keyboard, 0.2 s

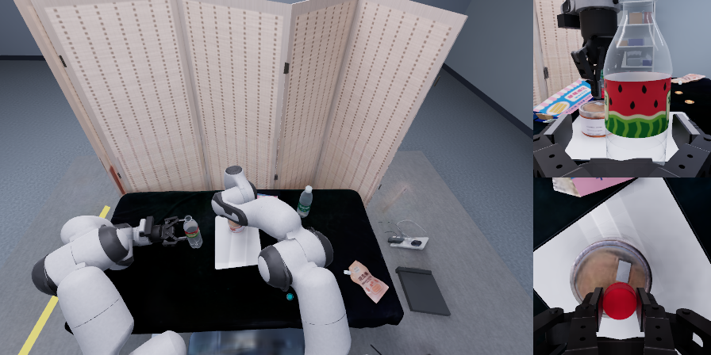R -112 1053 726, -2 100 -1, 89 1 -46, 28. L -336 1031 637, 98 0 19, 19 2 -98, 85. Camera 1156, 3 72 69, 100 -4 0

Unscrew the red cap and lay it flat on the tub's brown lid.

R> f8 x15 L> a12 s2
